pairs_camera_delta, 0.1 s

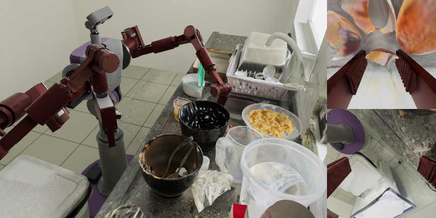R -191 90 909, 1 84 55, 39 50 -77, 92. L 266 117 1516, -19 75 64, -34 56 -76, 38. Camera 975, 0 -83 -56

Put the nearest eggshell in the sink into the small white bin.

R: position x=+0 y=+0 z=+0 rotation rx=+0.0 ry=+0.0 rz=-0.1 | L: position x=+0 y=-5 z=-3 rotation rx=+0.1 ry=-0.1 rz=+0.1 grip=-3
